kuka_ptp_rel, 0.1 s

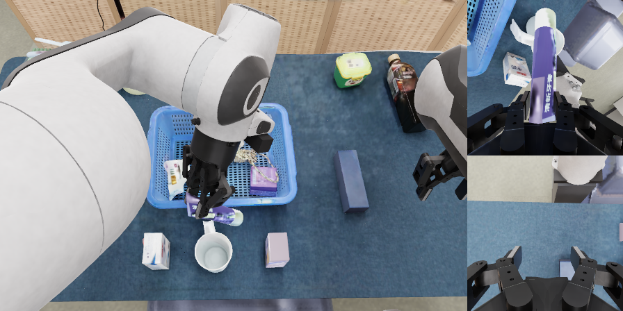R joints -40 -27 22 -147 3 104 112, 294 -364 261, -32 0 -95, 0 100 0, 62. L joints 1 -6 -31 -129 -2 88 -12, 289 78 261, -51 30 -80, -79 -53 30, 30. Camera 100 18 846, 43 -1 -90, -3 -100 0

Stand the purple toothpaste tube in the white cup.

L: PTP_REL {A1 -0.79, A2 1.71, A3 -1.02, A4 1.44, A5 1.14, A6 -3.11, A7 -4.13}
L: GRIP(0.4)
